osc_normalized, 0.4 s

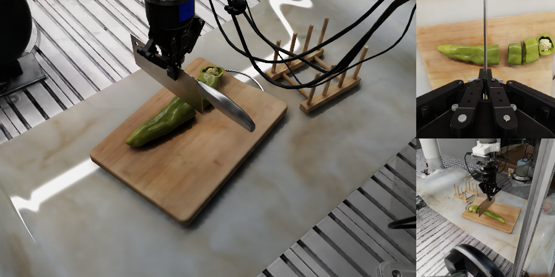R 597 68 152, -2 2 -100, 10 -99 -2, 3. Camera 136 399 712, 45 -40 -80, -65 -76 1

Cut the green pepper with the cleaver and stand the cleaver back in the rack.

[-0.001, 0.002, -0.130, 0.029, 0.006, 0.000, 1.00]
